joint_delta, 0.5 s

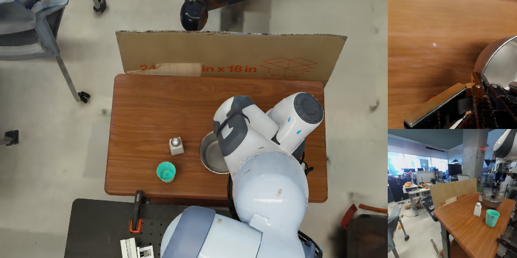R joints -26 26 8 -128 17 143 -43, 491 -111 68, -6 28 -96, -17 94 28, 4. Camera 185 -20 1291, 28 3 -96, 12 -99 0

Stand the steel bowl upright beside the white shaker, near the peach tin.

R502530501501503535493496
